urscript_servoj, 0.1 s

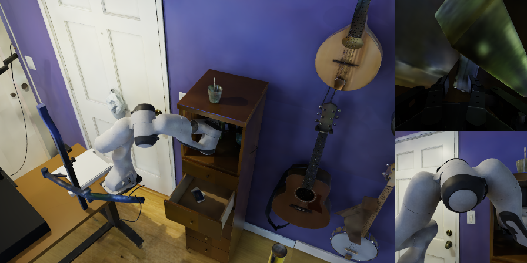R joints 77 -42 -117 -109 -147 204 92, 306 532 -340, -13 82 -56, 69 -33 -64, 31. Camera 1174 -675 858, -49 58 -64, 77 64 -1
servoj([1.3476, -0.7281, -2.0449, -1.9009, -2.5593, 3.5635, 1.6106])
rq_move(161)

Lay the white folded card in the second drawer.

servoj([1.3601, -0.7417, -2.0542, -1.8934, -2.5661, 3.5570, 1.6087])
